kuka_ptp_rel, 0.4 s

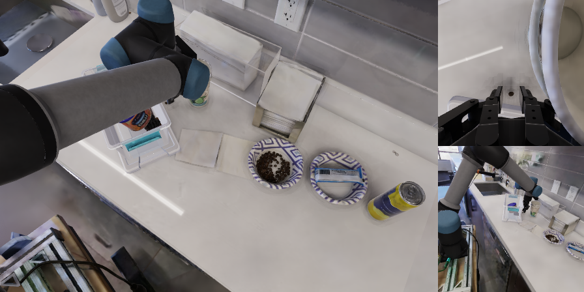R joints -170 -58 91 -119 -88 22, 602 252 33, -8 2 -100, -21 -98 0, 24. Camera 302 -206 725, 35 29 -89, 65 -76 0

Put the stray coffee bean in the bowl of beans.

PTP_REL {A1 0.04, A2 0.22, A3 0.34, A4 -0.55, A5 0.01, A6 0.04}
GRIP(24.1)
